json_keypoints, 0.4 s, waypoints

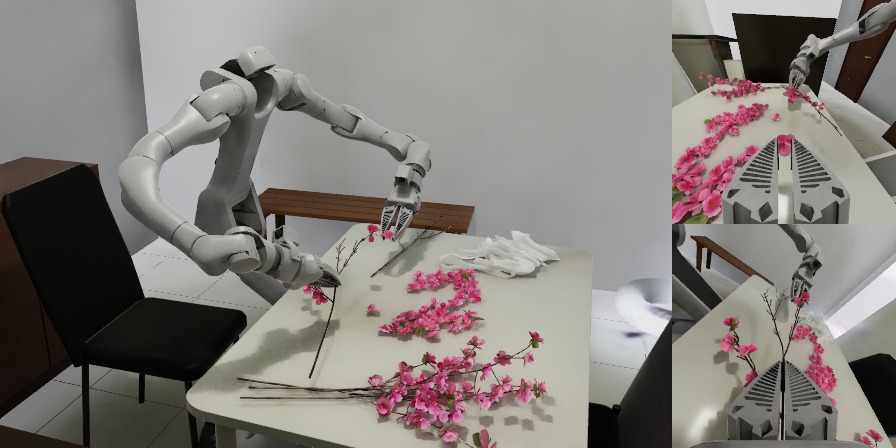R 357 -296 112, 35 78 -52, 83 0 56, 4. L 408 16 130, -4 -87 -49, -100 3 2, 22. Camera 874 -1733 823, -32 88 -34, 94 34 0
{"right": {"points": [315.3, -390.0, 174.5, 347.0, -296.2, 105.7, 366.7, -296.2, 119.0]}, "left": {"points": [412.8, 120.2, 188.2, 387.1, 16.2, 130.3, 429.3, 14.9, 129.3]}}

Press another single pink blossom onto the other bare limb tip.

{"right": {"points": [320.1, -408.9, 176.0, 361.6, -313.3, 115.7, 377.0, -314.1, 128.5]}, "left": {"points": [326.4, 141.4, 172.7, 308.1, 26.4, 142.2, 328.1, 25.2, 141.2]}}
